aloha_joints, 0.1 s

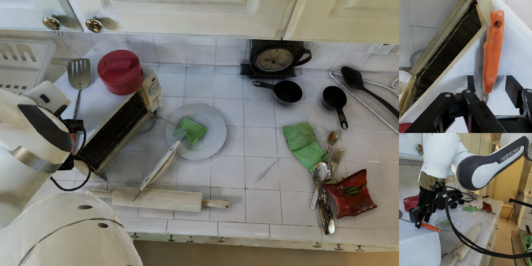R joints 12 14 22 -105 -22 132 48, 596 339 222, 32 -1 -95, 3 100 0, 43. Camera 261 16 887, 41 -3 -91, -8 -100 -1
[0.212, 0.237, 0.382, -1.833, -0.380, 2.303, 0.840, 0.50]

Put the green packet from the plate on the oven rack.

[0.206, 0.225, 0.384, -1.840, -0.369, 2.299, 0.822, 0.54]
